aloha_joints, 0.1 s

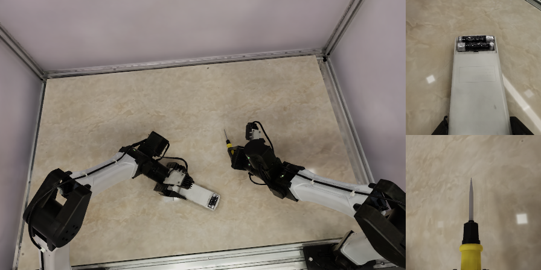R joints 41 98 46 12 6 51, 341 -124 65, 64 42 -65, -2 -83 -56, 15. L joints -38 125 76 -30 53 76, 242 40 18, -40 -69 -60, -87 49 1, 53. Camera 53 -12 896, 39 -2 -92, -9 -100 -2
[-0.662, 2.182, 1.330, -0.528, 0.919, 1.322, 0.59, 0.708, 1.714, 0.805, 0.204, 0.103, 0.894, 0.16]

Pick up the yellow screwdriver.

[-0.662, 2.182, 1.330, -0.528, 0.919, 1.322, 0.44, 0.722, 1.868, 0.820, 0.471, 0.243, 0.818, 0.00]
